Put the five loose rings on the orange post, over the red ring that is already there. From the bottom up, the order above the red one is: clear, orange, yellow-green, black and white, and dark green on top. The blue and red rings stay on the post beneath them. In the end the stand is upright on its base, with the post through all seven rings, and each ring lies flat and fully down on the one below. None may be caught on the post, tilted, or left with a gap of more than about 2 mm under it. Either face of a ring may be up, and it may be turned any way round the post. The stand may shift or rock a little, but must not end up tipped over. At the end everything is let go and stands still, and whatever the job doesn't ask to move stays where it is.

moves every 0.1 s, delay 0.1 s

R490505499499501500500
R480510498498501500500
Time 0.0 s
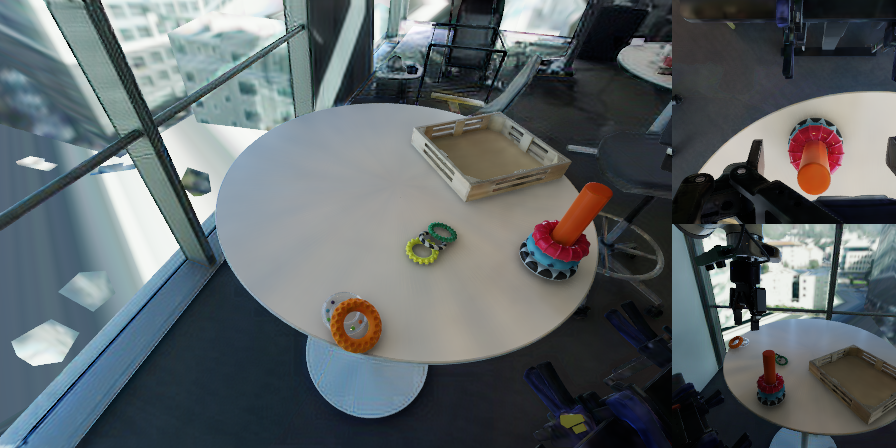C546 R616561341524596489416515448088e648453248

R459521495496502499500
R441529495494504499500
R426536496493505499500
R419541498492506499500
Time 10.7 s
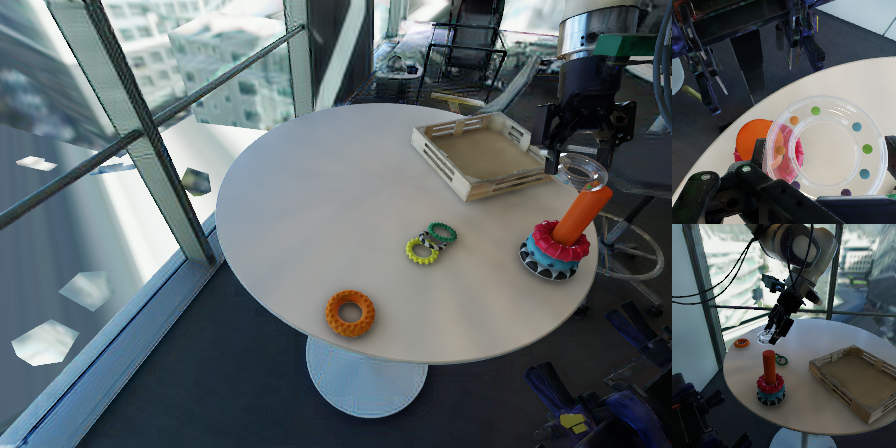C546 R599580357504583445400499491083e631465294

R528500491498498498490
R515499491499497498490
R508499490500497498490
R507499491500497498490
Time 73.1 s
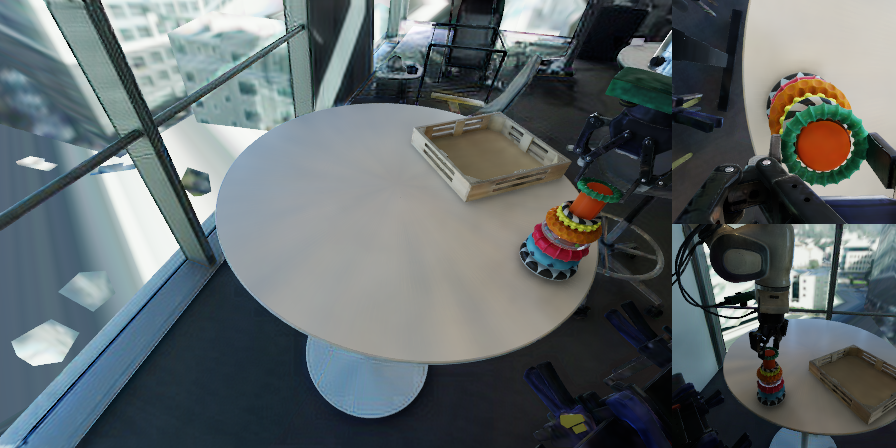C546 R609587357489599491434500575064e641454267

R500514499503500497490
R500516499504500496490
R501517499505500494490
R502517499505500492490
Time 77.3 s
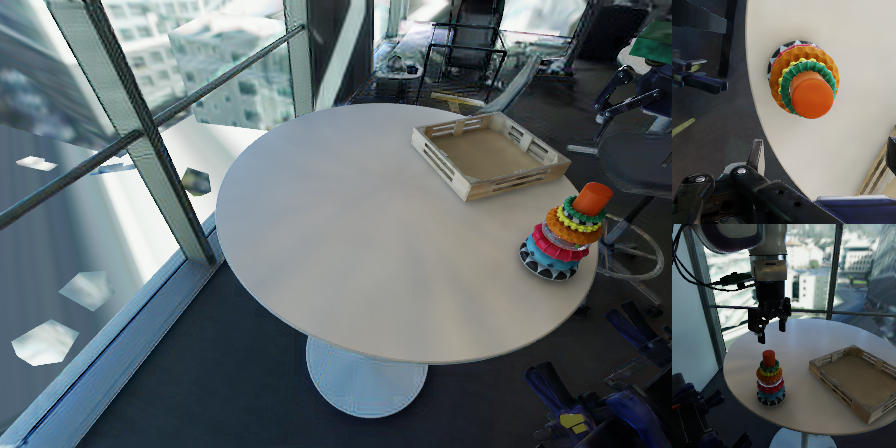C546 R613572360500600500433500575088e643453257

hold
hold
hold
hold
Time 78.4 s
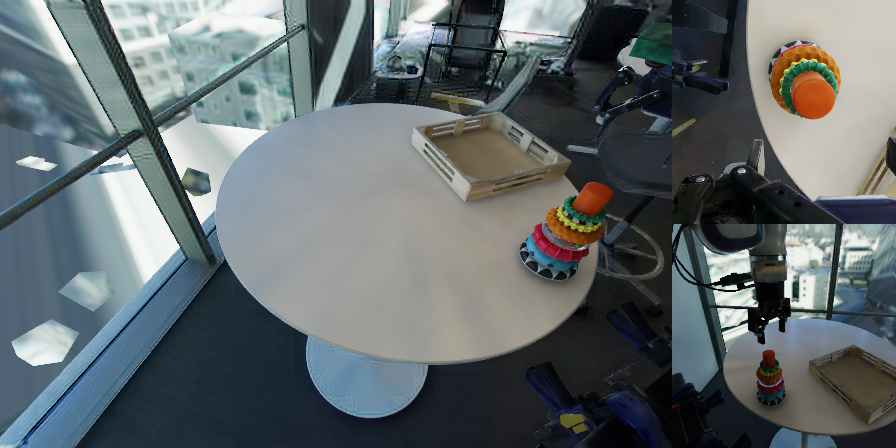C546 R613572360500600500433500575088e643453257

done
